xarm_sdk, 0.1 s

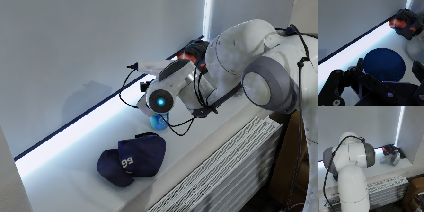R 745 -21 216, 72 -49 -49, -56 -83 0, 88. Camera -168 588 1081, 63 -41 -66, -55 -84 0
arm.set_servo_cartesian([744.7, -20.8, 215.9, 179.8, -60.6, -33.6])
arm.set_gripper_position(850)

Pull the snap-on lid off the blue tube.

arm.set_servo_cartesian([756.1, -21.4, 206.3, 179.7, -60.0, -33.0])
